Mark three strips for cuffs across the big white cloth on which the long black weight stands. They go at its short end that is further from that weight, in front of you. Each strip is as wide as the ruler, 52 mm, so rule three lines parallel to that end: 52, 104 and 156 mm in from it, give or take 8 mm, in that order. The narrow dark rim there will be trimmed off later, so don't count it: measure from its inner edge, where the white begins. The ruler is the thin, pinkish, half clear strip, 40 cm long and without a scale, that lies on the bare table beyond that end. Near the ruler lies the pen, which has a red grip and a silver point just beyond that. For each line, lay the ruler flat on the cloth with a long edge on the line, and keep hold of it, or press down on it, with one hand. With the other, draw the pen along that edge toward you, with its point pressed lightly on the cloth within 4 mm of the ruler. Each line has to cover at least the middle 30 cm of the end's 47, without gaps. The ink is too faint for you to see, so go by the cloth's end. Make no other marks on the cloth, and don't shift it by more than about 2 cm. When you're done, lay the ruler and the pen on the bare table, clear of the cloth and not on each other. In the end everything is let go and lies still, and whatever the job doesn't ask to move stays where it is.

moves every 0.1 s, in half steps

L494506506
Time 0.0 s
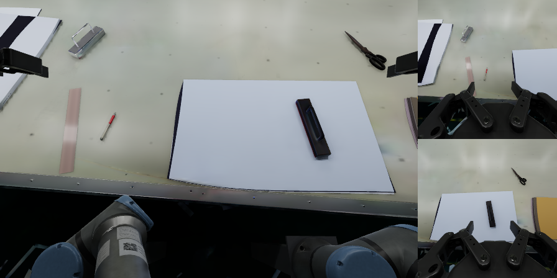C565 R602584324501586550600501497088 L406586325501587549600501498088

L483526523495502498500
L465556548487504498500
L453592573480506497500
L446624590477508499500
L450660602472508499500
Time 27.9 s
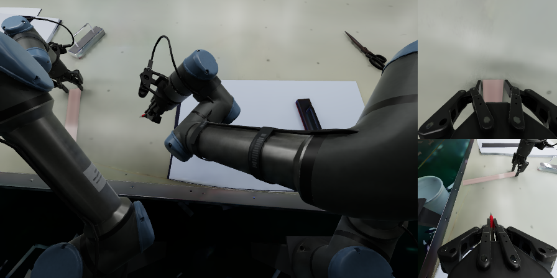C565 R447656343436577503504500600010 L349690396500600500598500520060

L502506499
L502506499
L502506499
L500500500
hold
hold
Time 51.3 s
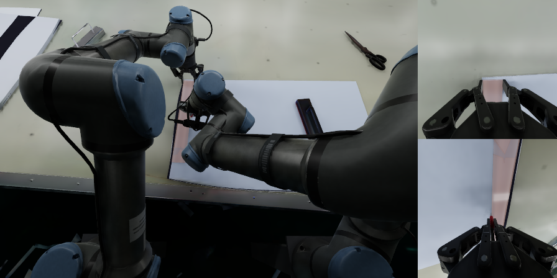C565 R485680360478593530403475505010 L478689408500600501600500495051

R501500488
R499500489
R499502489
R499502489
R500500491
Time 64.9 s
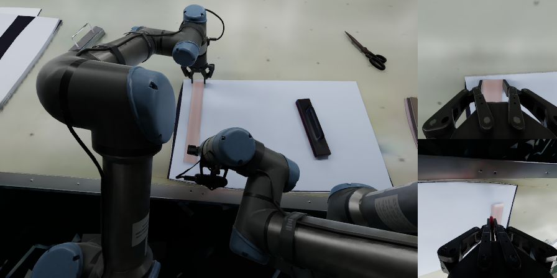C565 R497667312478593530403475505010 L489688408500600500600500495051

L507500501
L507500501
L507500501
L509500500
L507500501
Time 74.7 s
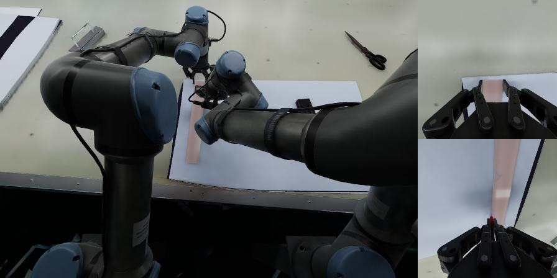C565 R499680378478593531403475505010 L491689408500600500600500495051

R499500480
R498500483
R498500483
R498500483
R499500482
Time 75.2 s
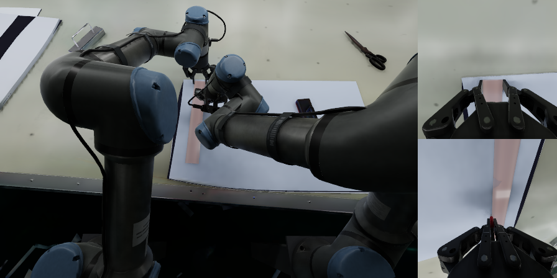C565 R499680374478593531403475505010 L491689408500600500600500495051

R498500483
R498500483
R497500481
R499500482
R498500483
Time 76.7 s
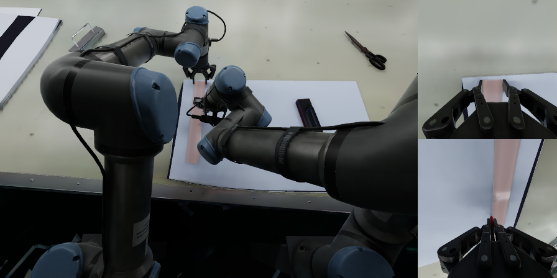C565 R498680364478593531403475505010 L491689408500600500600500495051

R499500482
R498500483
R498500483
R498500483
R498500483
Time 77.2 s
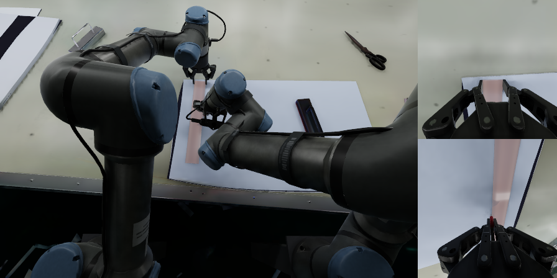C565 R498680361478593531403475505010 L491689408500600500600500495051

R498500488
R499500489
R499500489
R500500487
R498500488
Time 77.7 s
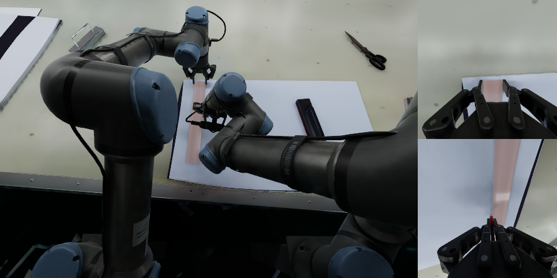C565 R498680359478593531403475505010 L491689408500600500600500495051

R499500489
R499500489
R500500491
R498500492
R498500492
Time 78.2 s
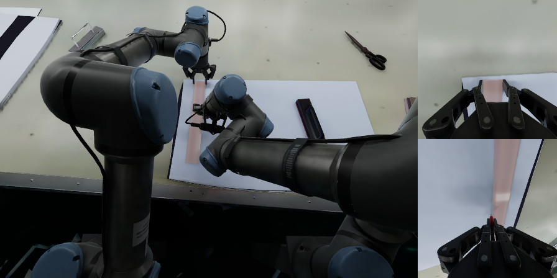C565 R498680357478593531403475505010 L491689408500600500600500495051

R498500492
R500500491
R499500494
R499500494
R499502494
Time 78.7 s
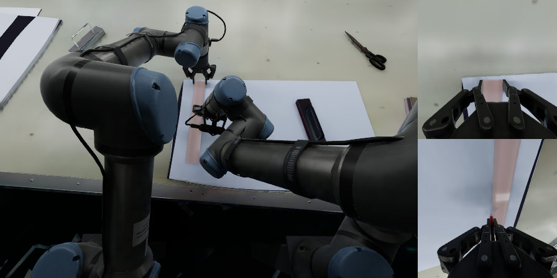C565 R498680356478593531403475505010 L491689408500600500600500495051

R498502492
R500502491
R500500491
R500500491
R500500491
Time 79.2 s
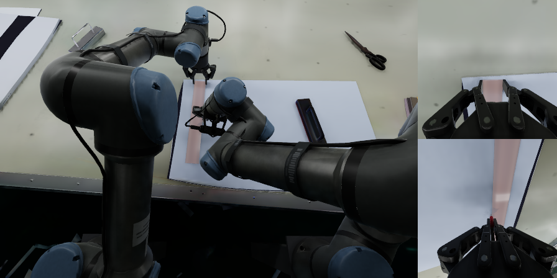C565 R498680355478593531403475505010 L491689408500600500600500495051

R499500494
hold
hold
hold
R500500500
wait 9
R499500498
hold
R500500496
R501500493
R501500488
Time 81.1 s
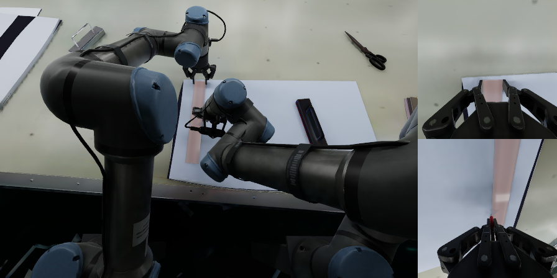C565 R498680354478593530403475505010 L491689408500600500600500495051

R500500487
R500500487
R498502488
R500502487
R499502485
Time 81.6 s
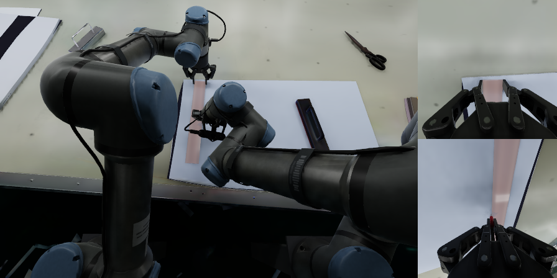C565 R497680352478593531403475505010 L491689408500600500600500495051

R499502482
R499502482
R500502484
R500502484
R500502484
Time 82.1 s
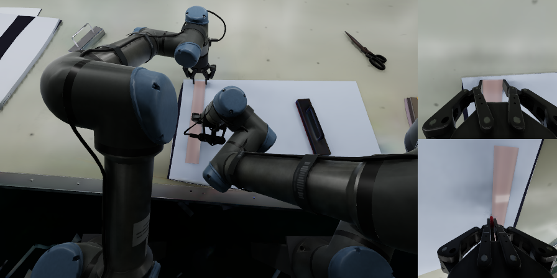C565 R497680348478593531403475505010 L491689408500600500600500495051

R500502484
R500502484
R500502484
R499502482
R500502484
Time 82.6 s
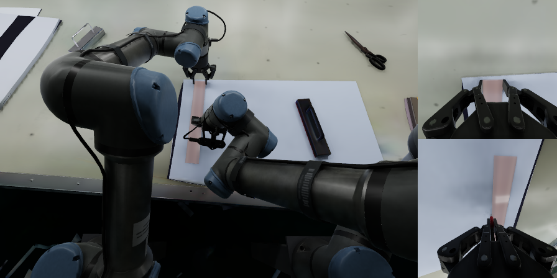C565 R497680344478593531403475505010 L491689408500600500600500495051

R499500485
R500500484
R500500484
R499502485
R499502485
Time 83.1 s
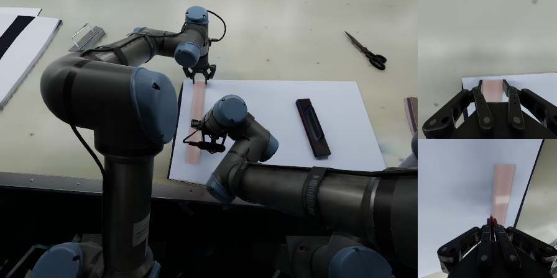C565 R497680341478593531403475505010 L491689408500600500600500495051

R499502485
R500502484
R500502484
R500502484
R500502484
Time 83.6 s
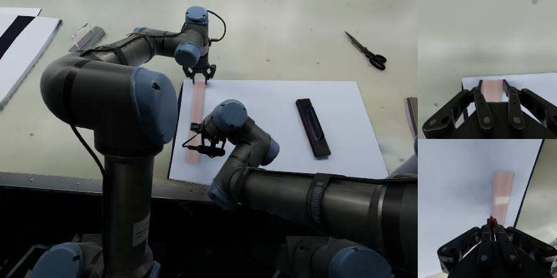C565 R497680338478593531403475505010 L491689408500600500600500495051

R500500484
R499500482
R500500484
R499502485
R499502485
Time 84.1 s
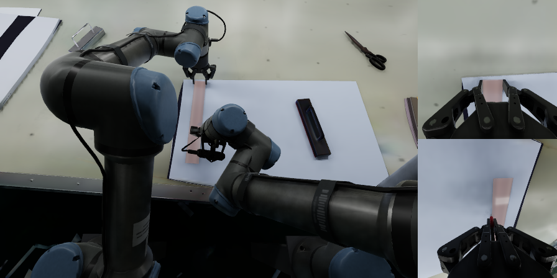C565 R497680335478593531403475505010 L491689408500600500600500495051

R499502485
R500502484
R500502484
R500502484
R500502484
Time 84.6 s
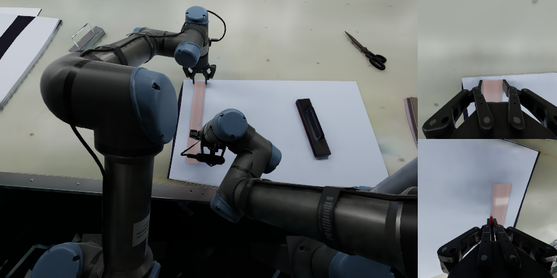C565 R496680331478592531403475505010 L491689408500600500600500495051

R500502484
R500502484
R500502484
R500502484
R500502484
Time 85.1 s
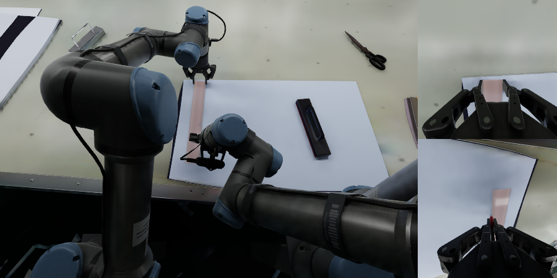C565 R496680329478592531403475505010 L491689408500600500600500495051

R500502484
R500500484
R500500484
R500500484
R499502485
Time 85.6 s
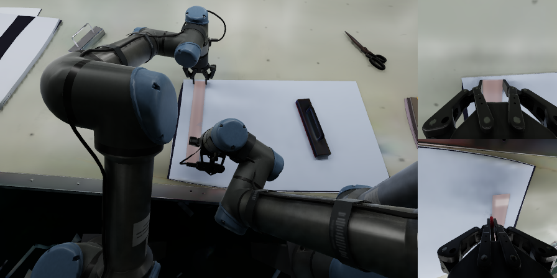C565 R496680325478593531403475505010 L491689408500600500600500495051

R499502485
R499502485
R499502482
R500502484
R500500484
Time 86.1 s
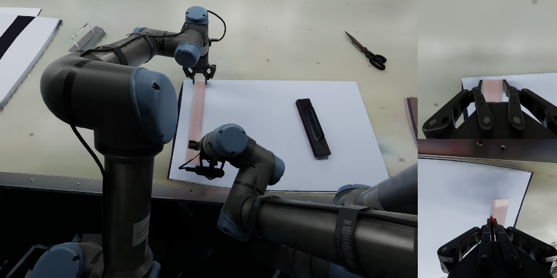C565 R496680322478593531403475505010 L491689408500600500600500495051

R500500484
R500500484
R499500485
R499500485
R499502485
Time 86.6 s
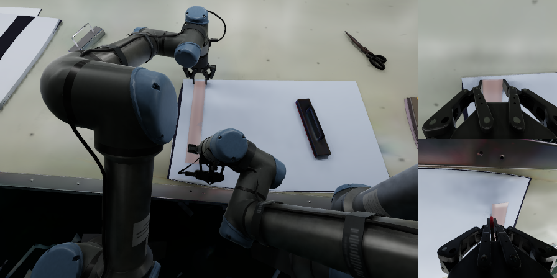C565 R495680318478593531403475505010 L491689408500600500600500495051

R499502485
R499502485
R500500484
R500500484
R500500484
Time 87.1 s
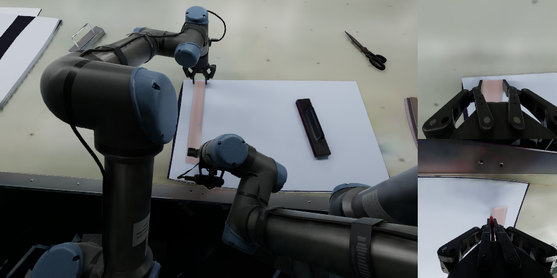C565 R495680315478593530403475505010 L491689408500600500600500495051

R499500485
R501498488
R500494491
R500486496
R499478498
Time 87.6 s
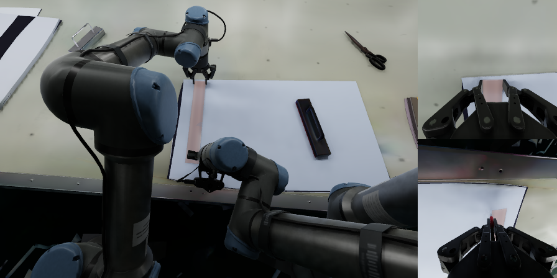C565 R495679313478593530403475505010 L491689408500600500600500495051

R527462499
R554450498
R578442497
R578444497
R551464498
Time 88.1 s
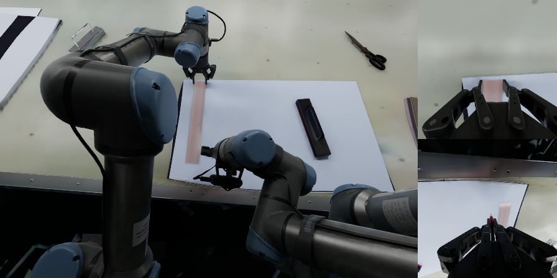C565 R508668312478593530403475505010 L491689408500600500600500495051

R522484499
R501502502
hold
R500500500
R500500500
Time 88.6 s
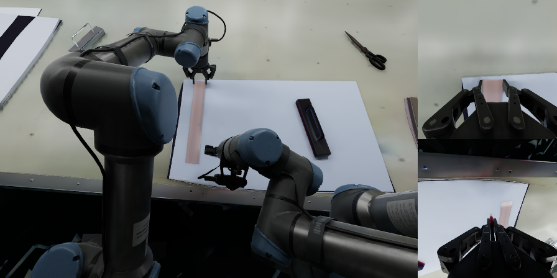C565 R509667312478593530403475505010 L491689408500600500600500495051

hold
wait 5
L502498499
L502494499
L512492498
L521490498
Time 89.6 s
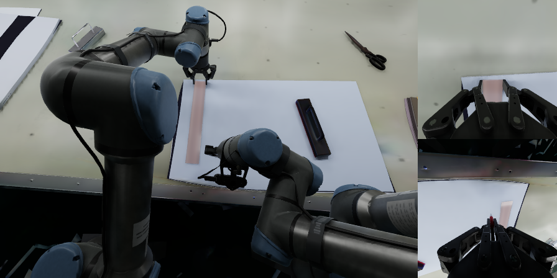C565 R509668312478593530403475505010 L491688407500600500600500495051

L530490500
L519494501
L518498499
L518498499
L522500499
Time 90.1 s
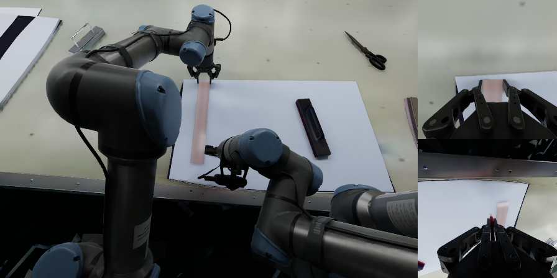C565 R509668312478593530403475505010 L496687407500600500600500495051

L521500500
L520500499
L518500499
L515500499
L513500500
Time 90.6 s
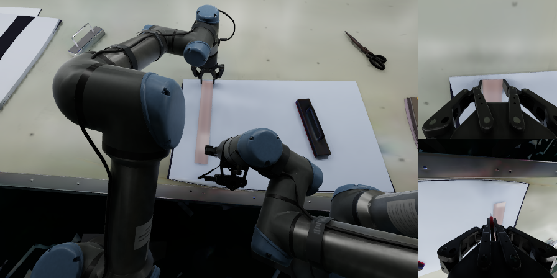C565 R509668312478593530403475505010 L500687407500600500600500495051

L513498500
L510498502
L509500500
L509502500
L509500500
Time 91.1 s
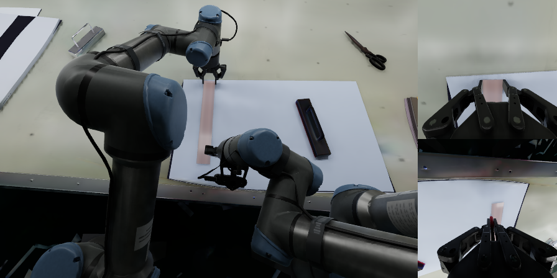C565 R509668312478593530403475505010 L501687407500600500600500495051

L509500500
L507500501
L509500500
L507500501
L508500498
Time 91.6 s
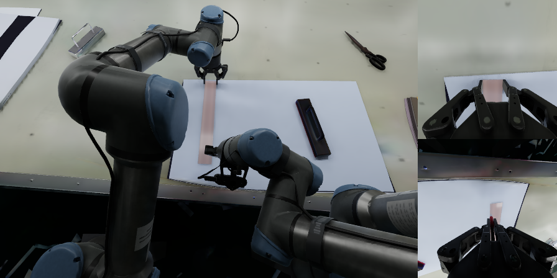C565 R509668312478593530403475505010 L503688407500600500600500495051

L507500501
L506500499
L503502501
L502504499
L503504501
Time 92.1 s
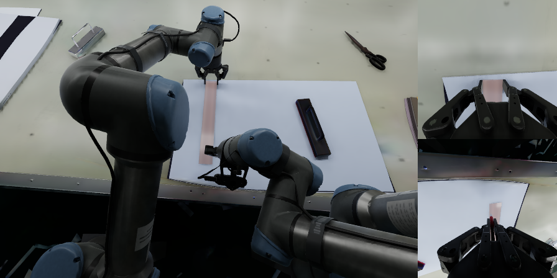C565 R509668312478593530403475505010 L503688407500600500600500495051

L503506501
L502506499
L503504501
hold
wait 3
R494498514
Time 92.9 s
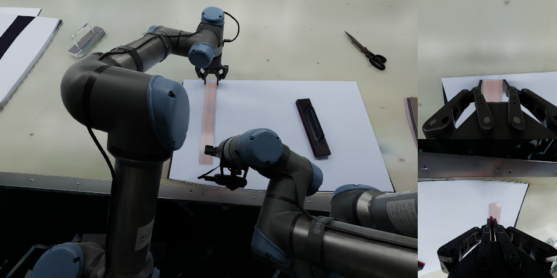C565 R509668312478593530403475505010 L503689407500600500600500495051

R478492553
R462488611497500499490
R458492675
R472506726
R499526760
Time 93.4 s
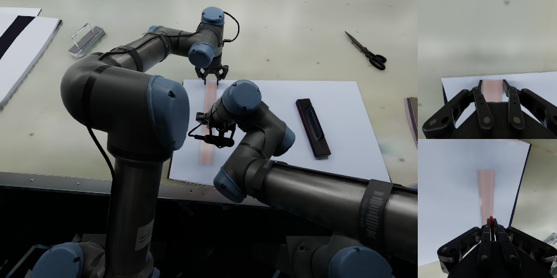C565 R502667346478593529403476505010 L503689407500600500600500495051

R531542769
R560554751
R573554704503500501490
R558540633
R529520559
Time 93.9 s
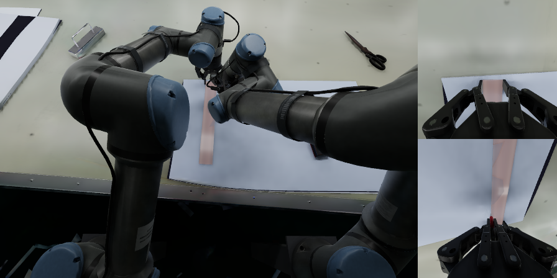C565 R513677391478593531403475505010 L503689407500600500600500495051

R508504514
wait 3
R501500502
R501502502
R499504503
R498504501
R496504502
R496504502
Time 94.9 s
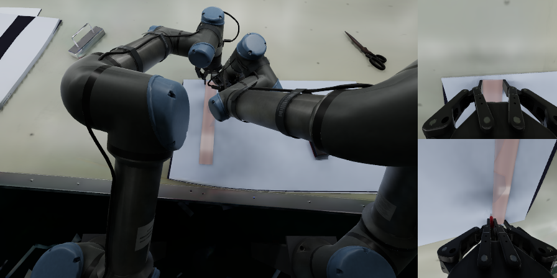C565 R514678392478593530403475505010 L503689407500600500600500495051

R496506505
R496504505
R495502503
R496502502
R496504502
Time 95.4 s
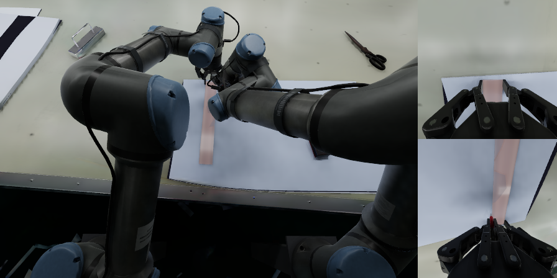C565 R513679393478593530403475505010 L503689407500600500600500495051

R495504503
R496504502
R496502502
R496504502
R496504502
R496504502
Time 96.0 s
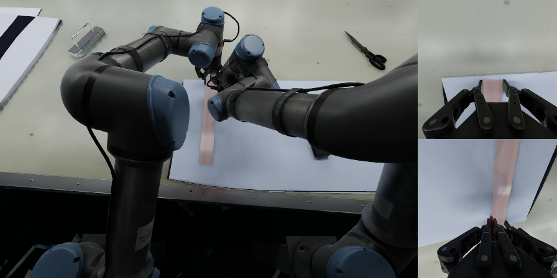C565 R513680393478593530403475505010 L503689407500600500600500495051

R496504502
R496504502
R496504502
R496504502
R496504502
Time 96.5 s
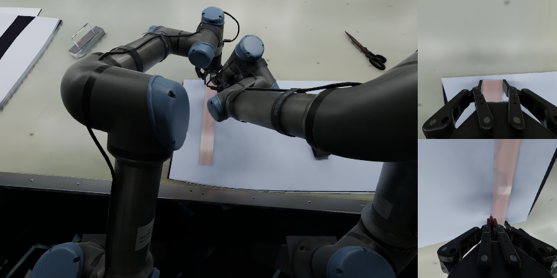C565 R513680394478593531403475505010 L503689407500600500600500495051

R500500500
R500500500
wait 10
R499500498
R498502496
R497502495
R498502492
R498502488
R497502486
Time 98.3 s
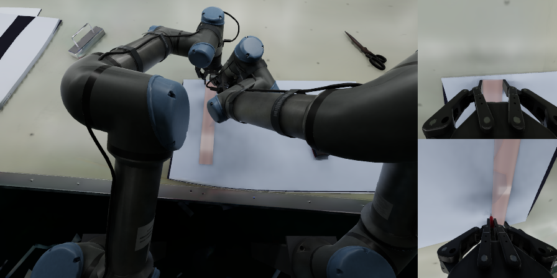C565 R512680393478592531403475505010 L503689407500600500600500495051

R498502483
R498502483
R499500482
R499500482
R499500482
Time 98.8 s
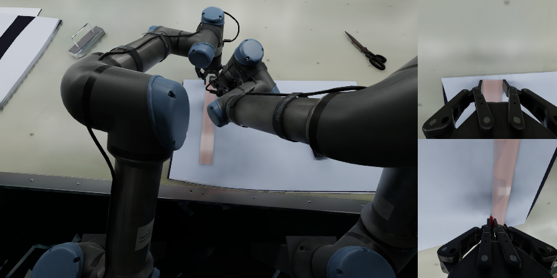C565 R512680389478593531403475505010 L503689407500600500600500495051

R499500482
R498500483
R499500482
R498500483
R499500482
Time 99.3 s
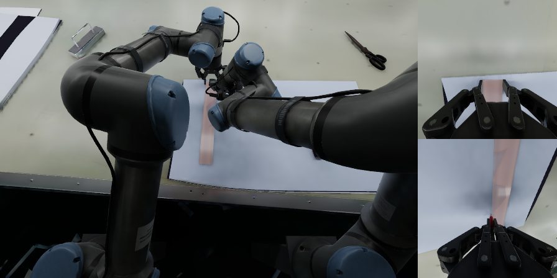C565 R512680386478593531403475505010 L503689407500600500600500495051

R498500483
R499500482
R498502483
R498502483
R499502485
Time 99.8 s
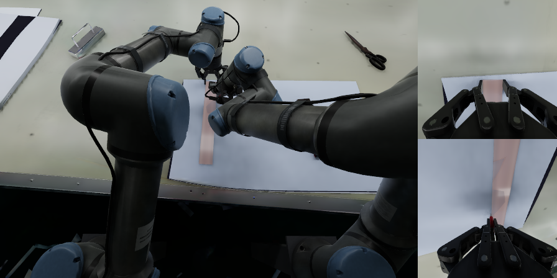C565 R512680383478592531403475505010 L503689407500600500600500495051

R499502482
R499500482
R499500480
R499500482
R499500482
